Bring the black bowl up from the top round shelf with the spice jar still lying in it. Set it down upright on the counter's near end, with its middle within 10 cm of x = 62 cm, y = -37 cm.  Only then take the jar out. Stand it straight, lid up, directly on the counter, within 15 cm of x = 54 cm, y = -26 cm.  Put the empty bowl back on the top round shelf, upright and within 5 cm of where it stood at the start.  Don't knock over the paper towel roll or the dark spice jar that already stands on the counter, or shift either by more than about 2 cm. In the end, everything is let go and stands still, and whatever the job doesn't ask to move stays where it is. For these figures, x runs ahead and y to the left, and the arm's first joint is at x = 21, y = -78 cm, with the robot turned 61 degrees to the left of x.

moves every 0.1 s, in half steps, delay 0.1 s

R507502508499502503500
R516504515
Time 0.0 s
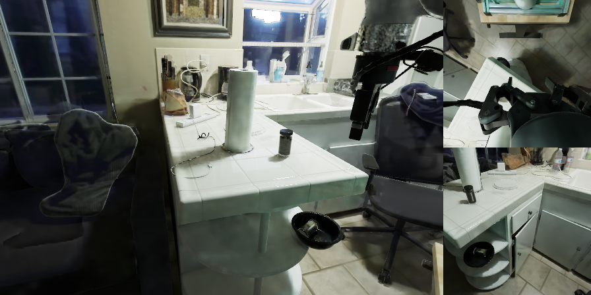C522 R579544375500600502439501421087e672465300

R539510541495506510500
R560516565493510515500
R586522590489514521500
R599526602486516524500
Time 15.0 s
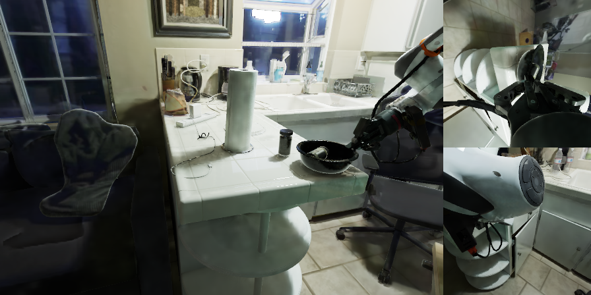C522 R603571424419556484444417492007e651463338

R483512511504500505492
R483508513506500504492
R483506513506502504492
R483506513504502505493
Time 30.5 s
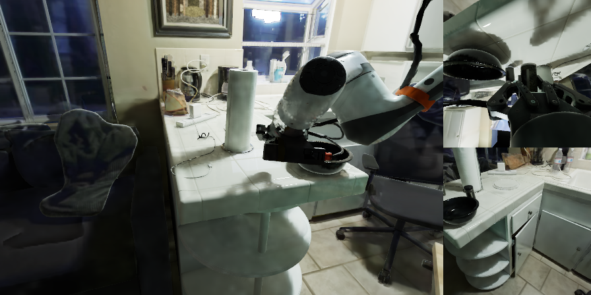C522 R541563417499560580400493504043e634462326

R459542494521490488490
R473548497512494491490
R481544501509496495490
R483530500507496495490
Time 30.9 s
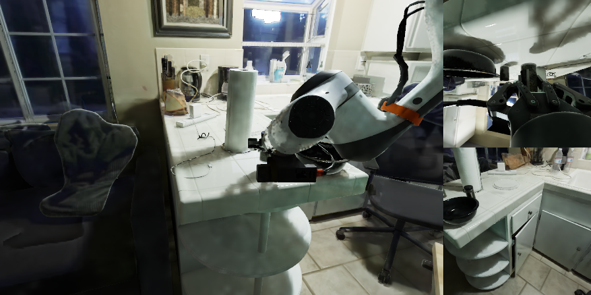C522 R537568417499550586400499500043e628464331

R486526497
R488522496
R491520493
R492522495
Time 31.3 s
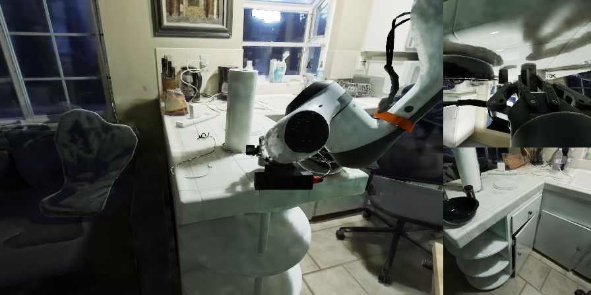C522 R536573417499549587400500499043e625466335

R493520494
R493520494
R493518494
R492514495
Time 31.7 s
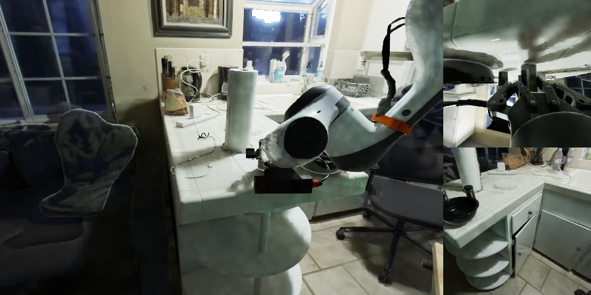C522 R536575417499549587400500499043e624467336

R492510495
R493508494
R493508494
R495508491
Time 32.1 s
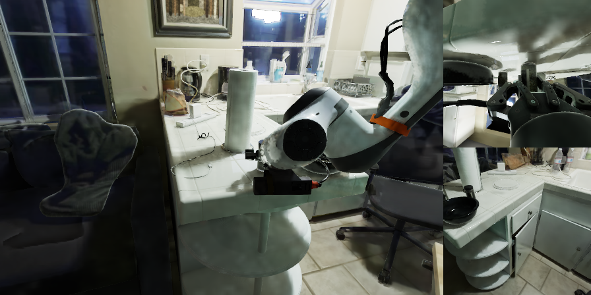C522 R535575417499548588400500499043e623467336

R495506493
R496506495
R499506496
R499506498
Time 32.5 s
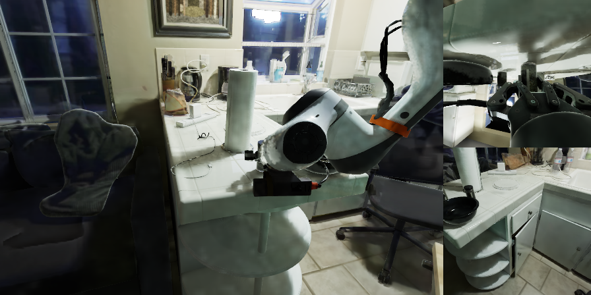C522 R535575417498548588400500498043e623467337

R499506498
R499506498
R499506498
R499506498
R499506498
R499506498
R499506498
R501506497
R501506497498500501527
R501506497498500501527
R501506497498500501527
R500500500498500501520
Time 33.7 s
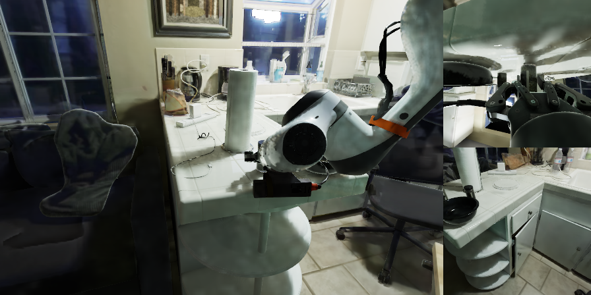C522 R535578416499549587400501498058e623467337

R499488503501500502512
R500480504
R500482504
R503484503
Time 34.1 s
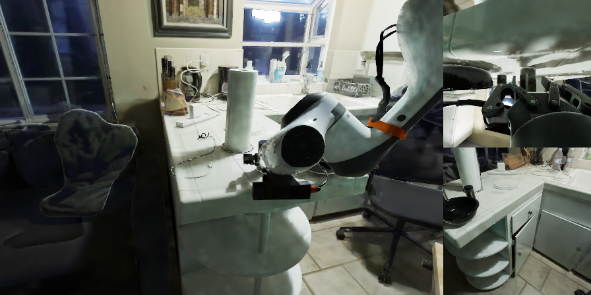C522 R534578416499549587400501498070e622468338

R504488500
R506492500
R506496500
R508500499
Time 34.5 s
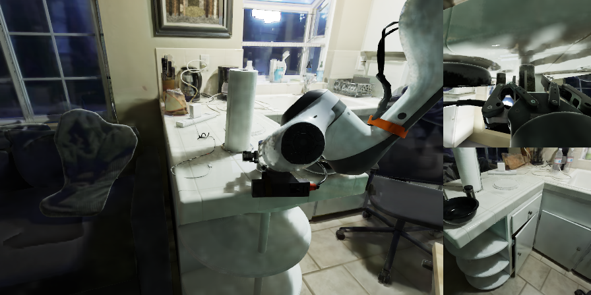C522 R534576416498548588400500498070e622467337

R508502499
R508496493
R506490487
R505470468
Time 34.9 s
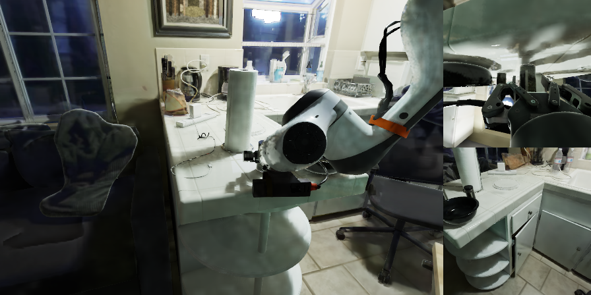C522 R534576416498548588400500498070e623467336

R504454452
R503430433
R503412420
R514396439493498498500
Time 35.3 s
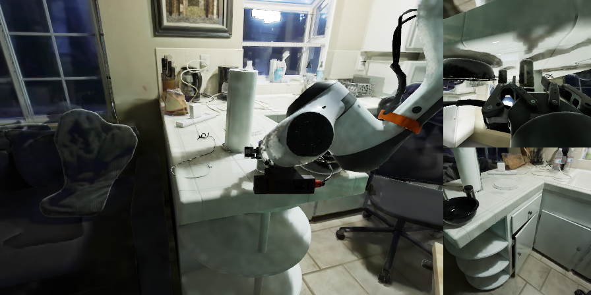C522 R534569409498549587400499498070e628464329

R527386462484498497500
R545414494470496498493
R557446517460496500493
R567478531454494502490
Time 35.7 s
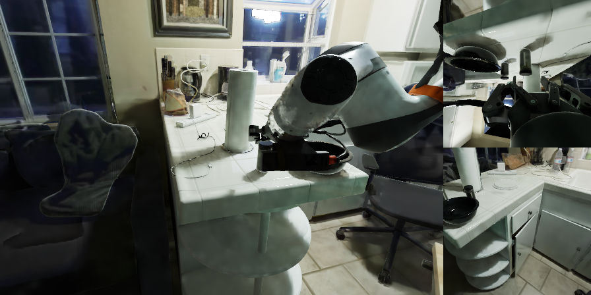C522 R536556404497558581400498497065e636461319

R568496535449494502500
R564504530448492502492
R561506527448492502500
R560506525448490502492
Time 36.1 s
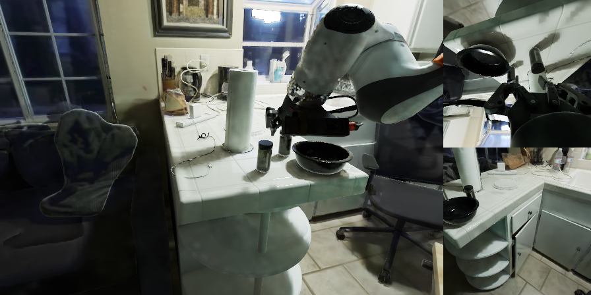C522 R548553411493579561400494496053e646460314

R561508520446490503500
R568508522446488503493
R575508524446488503500
R596508529448486502494
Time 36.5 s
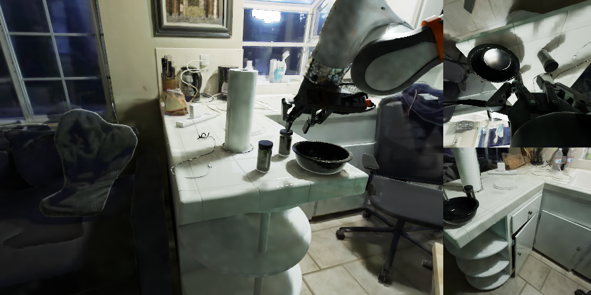C522 R560553417488592538401489495045e651460315

R610508534449484506500
R623508534457484511500
R629508532465484519500
R618510520471484530500
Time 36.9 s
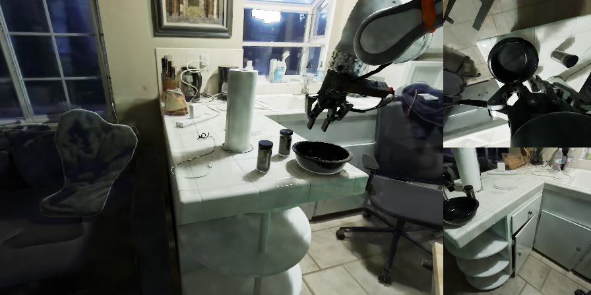C522 R577554424481596519402482493041e655460317

R609510511474484539500
R593512498476484545500
R578512493479484548500
R562510488480484550500
